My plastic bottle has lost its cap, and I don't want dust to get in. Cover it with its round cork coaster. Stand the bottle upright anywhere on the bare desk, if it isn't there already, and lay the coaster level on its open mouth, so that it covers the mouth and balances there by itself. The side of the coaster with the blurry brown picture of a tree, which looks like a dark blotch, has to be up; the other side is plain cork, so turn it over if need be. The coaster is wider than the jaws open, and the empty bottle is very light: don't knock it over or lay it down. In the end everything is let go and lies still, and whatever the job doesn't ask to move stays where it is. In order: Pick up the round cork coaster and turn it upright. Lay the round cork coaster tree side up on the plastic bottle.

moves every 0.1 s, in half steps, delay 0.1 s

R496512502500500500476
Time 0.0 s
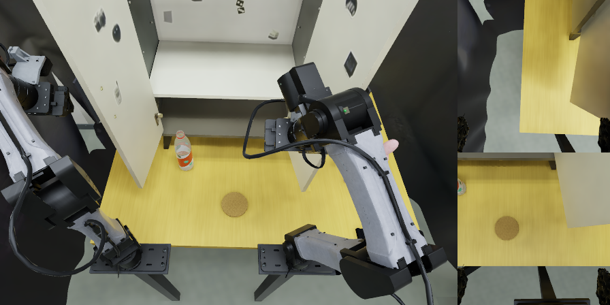C558 R541630345502589545600499498094 L398628365499588547600500500094

R492522505500498500476
R485556514498496498487
R478578520498494500500
R467606529500490500521
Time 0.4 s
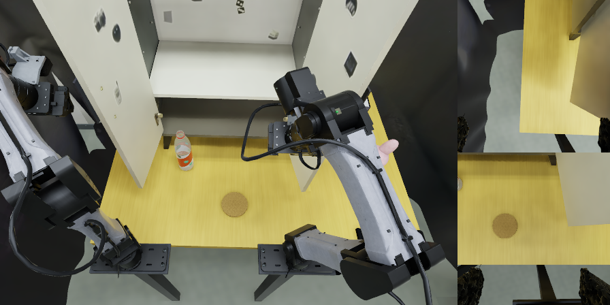C558 R540639346503591541600497499070 L398628365499588547600500500094

R458620540502488502522
R450630543504486504512
R449630547507484505500
R447630548507484505500
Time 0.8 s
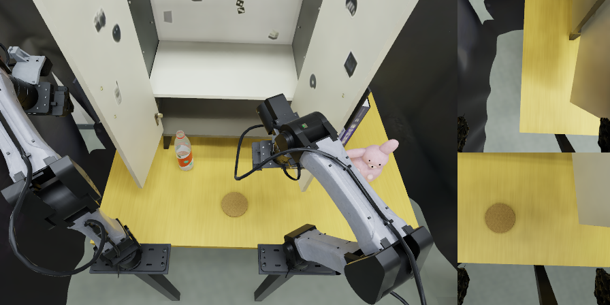C558 R536659348504593536600494503091 L398628365499588547600500500094

R447634548507484505500
R444640544505482506500
R446640540505482506500
R445640536505480506500
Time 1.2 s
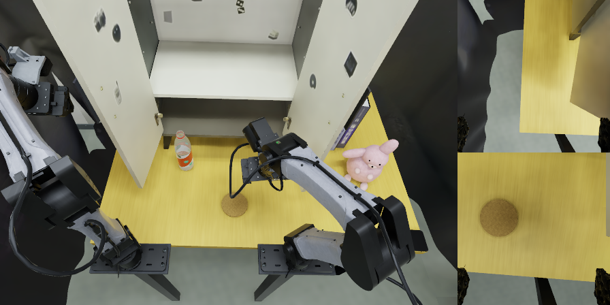C558 R532683351504595532599493510091 L398628365499588547600500500094

R445638532505480508500
R446640524503478508500
R447638517501478510500
R448638507501476512500
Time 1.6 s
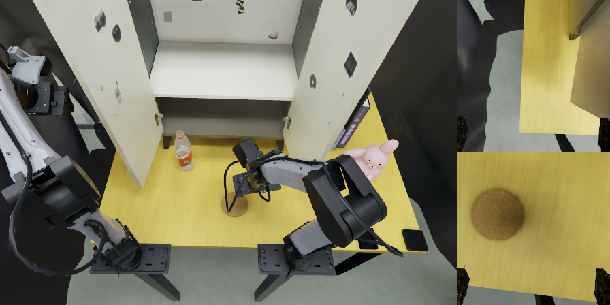C558 R527709352504596527598491519091 L398628365499588547600500500094

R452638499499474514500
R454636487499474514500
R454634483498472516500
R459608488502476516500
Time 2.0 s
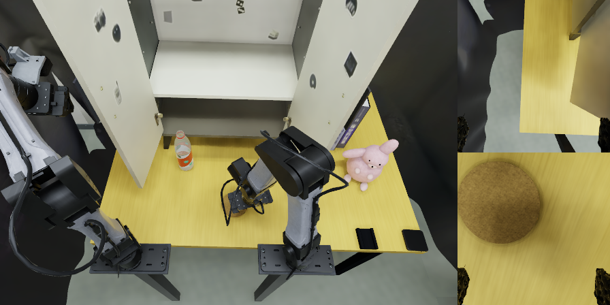C558 R524736347500598519595494531091 L398628365499588547600500500094

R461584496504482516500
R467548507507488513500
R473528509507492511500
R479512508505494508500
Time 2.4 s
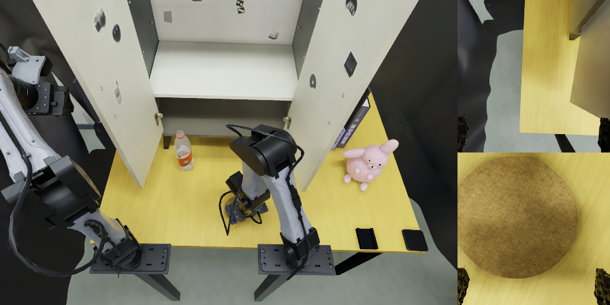C558 R521747346496598519593497536091 L398628365499588547600500500094

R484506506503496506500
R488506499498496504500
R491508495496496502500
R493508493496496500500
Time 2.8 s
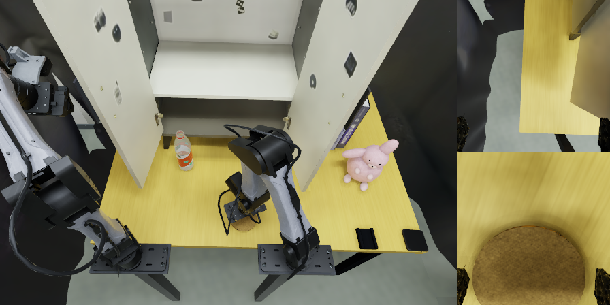C558 R520747348493597522593499537091 L398628365499588547600500500094

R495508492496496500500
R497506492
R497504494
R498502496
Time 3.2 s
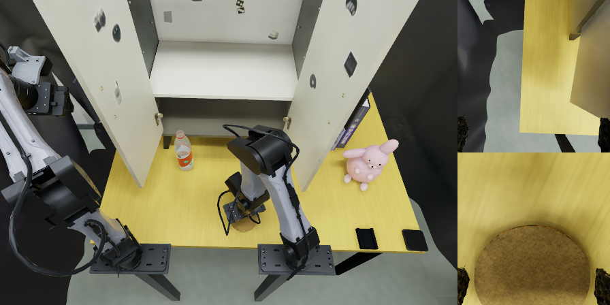C558 R519748347492597521593499538091 L398628365499588547600500500094

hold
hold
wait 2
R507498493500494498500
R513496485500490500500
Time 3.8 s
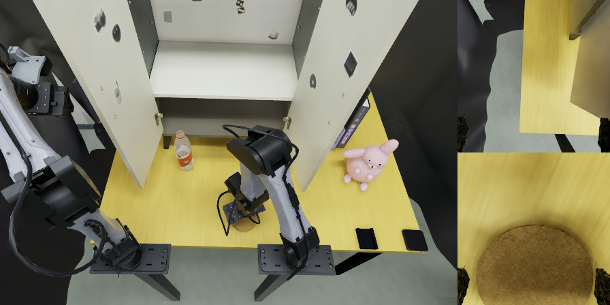C558 R519748347492598521592500539091 L398628365499588547600500500094

R525494469500478500500
R534492458500472500500
R532492461500476500500
R525492473502478502500
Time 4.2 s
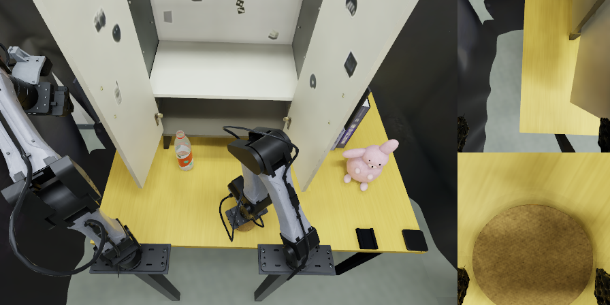C558 R522748342491598518588499548091 L398628365499588547600500500094

R517494484504480504500
R513496489504482504500
R517498484502484504500
R520500478500486502500
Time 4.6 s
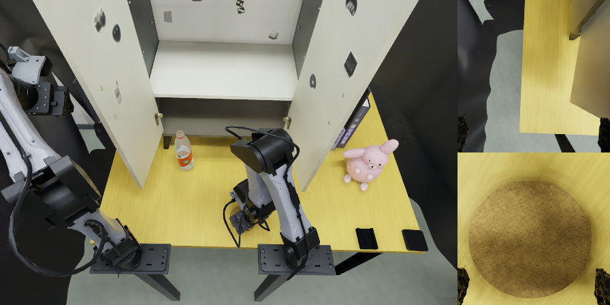C558 R524748340488598519582499557091 L398628365499588547600500500094

R516500482500490500500
R514500482500490500500
R515500484500490502500
R518500478500490502500
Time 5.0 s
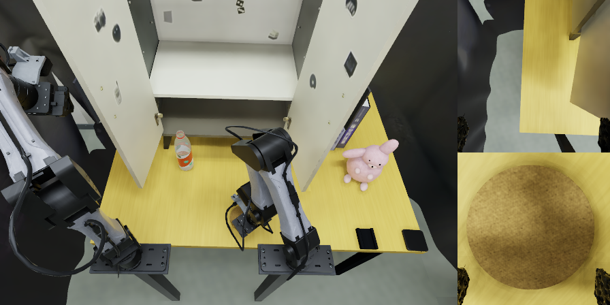C558 R525748338487597518578499562091 L398628365499588547600500500094

R516500480
R511498487
R506496495
R506496495
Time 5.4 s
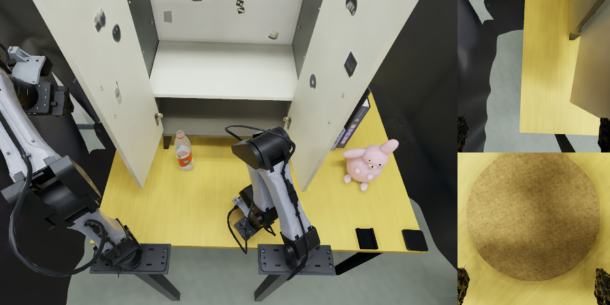C558 R527749336486597518576499565091 L398628365499588547600500500094

R509496491
R509496491
R509498491
R505498493
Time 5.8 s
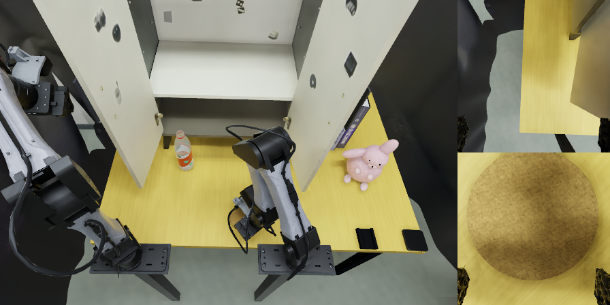C558 R528749335486597518576500565091 L398628365499588547600500500094

hold
hold
hold
R498500502
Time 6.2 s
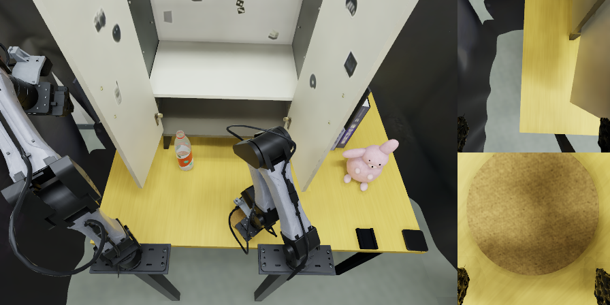C558 R528749335485597518576500565091 L398628365499588547600500500094

R498502502
R498508504
R497514506
R495518507
R491520513
R488518517
R488518519
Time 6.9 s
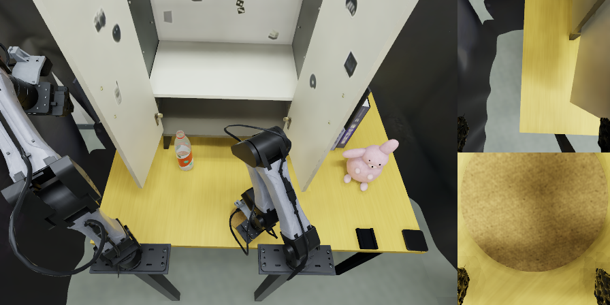C558 R529751334487598516576500565091 L398628365499588547600500500094

R488516519
R489514515
R491512513
R491508513
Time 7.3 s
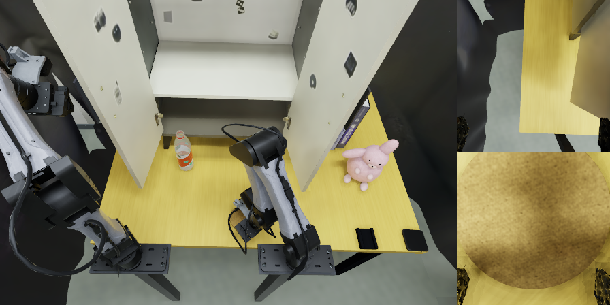C558 R527753336486598517576500565091 L398628365499588547600500500094

R493506511
R493504511
R493504509
R493506509
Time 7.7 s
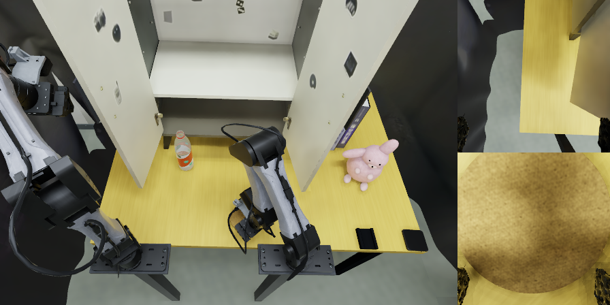C558 R527753336486597517576500565091 L398628365499588547600500500094

R495504507
R498502502
hold
hold
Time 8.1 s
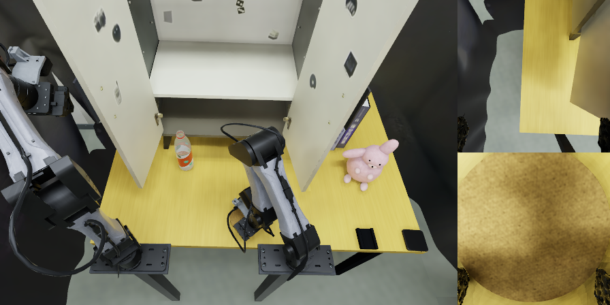C558 R526754337485597518576500565091 L398628365499588547600500500094

R498500502
R496498504
R496498504
R496498502
R498500500
R500502500
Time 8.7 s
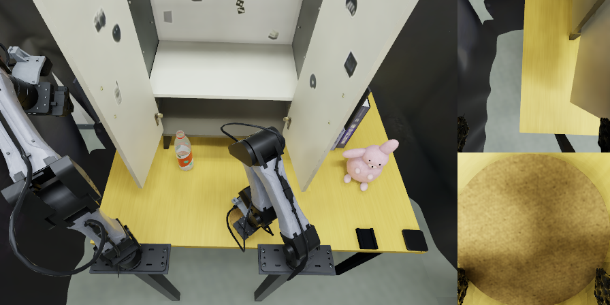C558 R526754338485597519576500565091 L398628365499588547600500500094

hold
R503502494
R505502491
R503502494
R503502494
R503502494
R504502496
R504502496
R502502496
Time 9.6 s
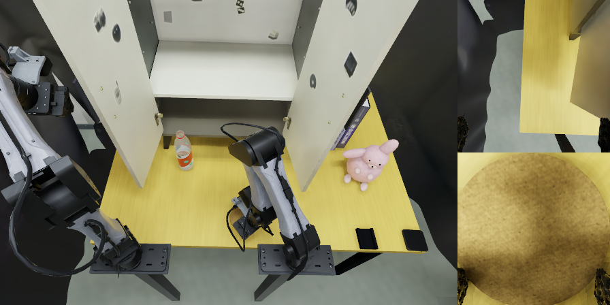C558 R526754338485597518577500564091 L398628365499588547600500500094

R502502496
R502502496
R502502496
R502502496
R502502496
R502502496
R502502496498498496495
R502502496498500498495
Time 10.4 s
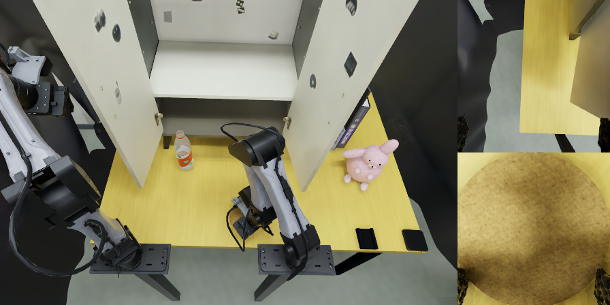C558 R526754338485597518577500564090 L398628365499588547600500500094

R504502498498500496492
R504502498498500496495
R504502498498500496495
R504500498500500498506
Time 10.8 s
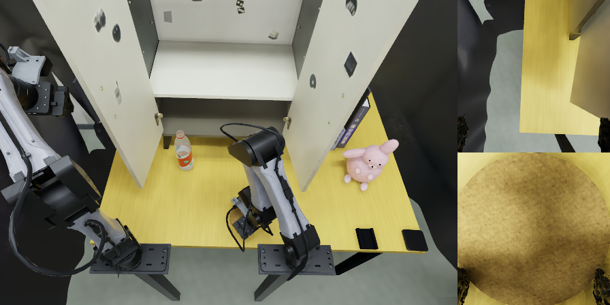C558 R526754338485597518577500564090 L398628365499588547600500500094

R504502498
R504500498
R504500498
R504502498
R504502498
R504500498
R504500498
R504502498
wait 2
R502500500 L501500492
R500498502 L502500484
R495496509502498500500 L508500461
R491494513504498502500 L512494440
R488490519506498503500 L531488429510500499500
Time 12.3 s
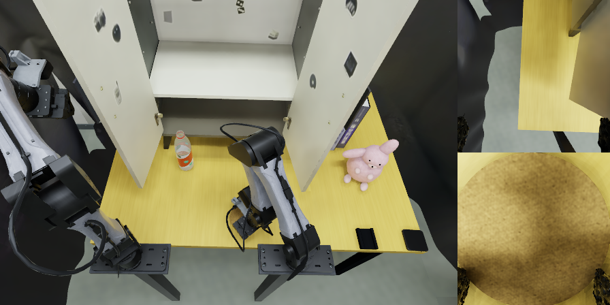C558 R525754338485597518577500564090 L397631362500589545600499502094

R483486526509498505500 L555484426518500494500
R477480532511500509500 L580488436525500485500
R470474537511502513500 L591490451532498481500
R471474535511502513500 L576490472528500483500
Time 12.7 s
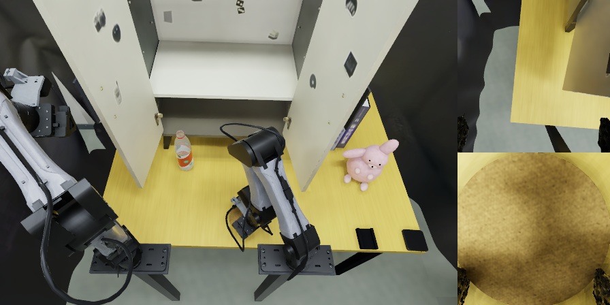C558 R525754339485597518577500564090 L406631350502586551600495505094

R465464536508508519500 L575490484532498481500
R459458530502512524500 L575490488536496478500
R458458526502512524500 L565494489530494479500
R454452523497516530500 L574490493534498478500
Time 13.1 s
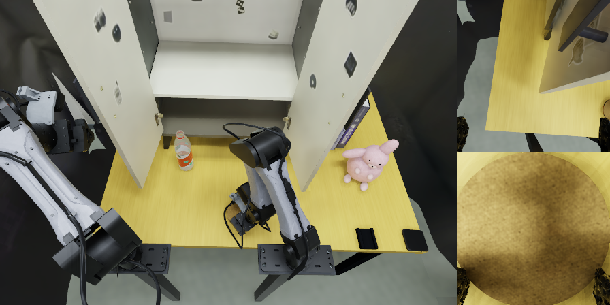C558 R522751341481596520578503562090 L415633346507580559599487506094

R451450513491518533500 L578492498538500478500
R457454510491516531500 L566496501532502479500
R455448509489518533500 L571494505534506478500
R454444507486520536500 L577494510538512478500
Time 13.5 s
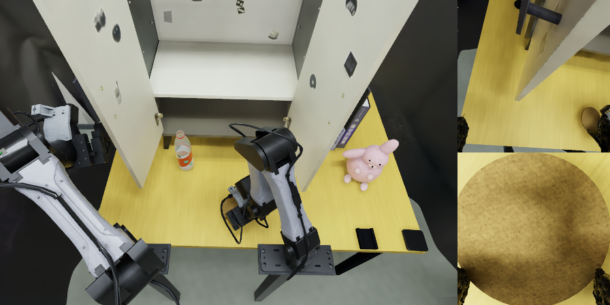C558 R517745342472594518581513556090 L426635343512571569597478506094

R461450508489518531500 L565500511530512479500
R457440510487520535500 L574498513532516477500
R455434509486522538500 L578494516536518476500
R461442510489518533500 L563494512530516479500
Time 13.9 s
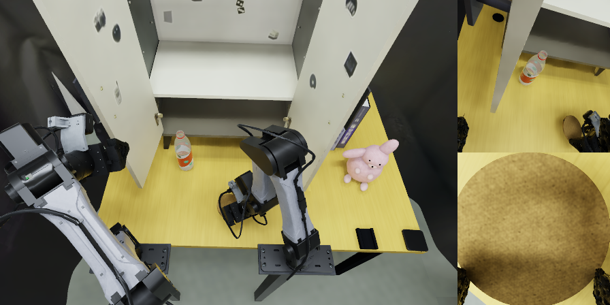C558 R511738342461591514584529546090 L438639343524560577594467496094

R459434512489518535500 L562488512530518477500
R459430510486520538500 L564482516529520473500
R451412513484524544500 L576492516529528467500
R447402517483524546500 L582486514529530465500
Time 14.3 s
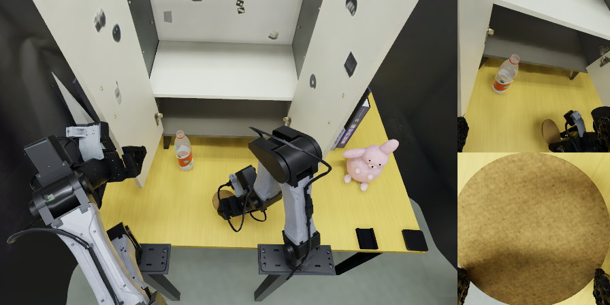C558 R507731343452587513583541538090 L446642344536550579590458485094

R449398515481524548500 L574476517526530463500
R453398515479524546500 L572472517524530461500
R455392517481522548500 L568468513520530462500
R456386521481522548500 L565464509518530462500
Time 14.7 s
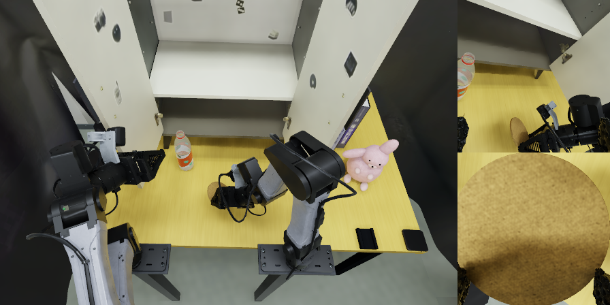C558 R500718345437577512577560521090 L459646346558535573575442468094

R464408520488516539500 L547458505517522472500
R466406522488514537500 L547458503513522473500
R466400524488514539500 L548460501511524471500
R471406527493512535500 L542468498510522475500
